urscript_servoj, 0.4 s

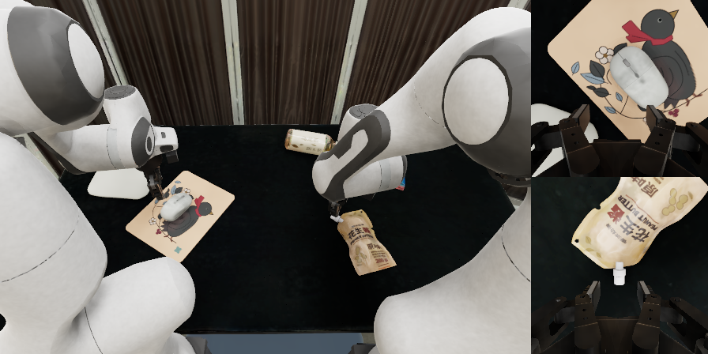R joints -1 6 12 -154 -4 160 91, 403 -160 73, 0 0 -100, -86 52 0, 45. L joints 30 10 -16 -147 6 156 34, 442 352 83, 1 0 -100, -94 -33 -1, 65. Camera -123 20 825, 64 3 -77, 4 -100 0
servoj([-0.0114, 0.1082, 0.2133, -2.6834, -0.0640, 2.7860, 1.5926]) # right
rq_move(120) # right
servoj([0.5190, 0.1667, -0.2800, -2.5598, 0.1099, 2.7233, 0.5968]) # left
rq_move(61) # left

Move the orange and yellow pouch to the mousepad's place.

servoj([0.5831, 0.1935, -0.3049, -2.5124, 0.1288, 2.6945, 0.9414]) # left
rq_move(76) # left
